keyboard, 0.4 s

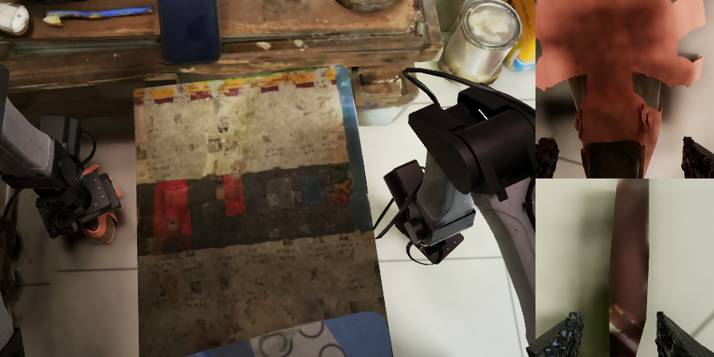R 257 1120 266, 21 96 18, 67 -1 -75, 47. L -334 1072 288, 0 100 -1, 89 0 45, 77. Camera 860, -2 95 31, 100 2 0

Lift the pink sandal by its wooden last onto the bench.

R> s1 x4 L> s2 x5
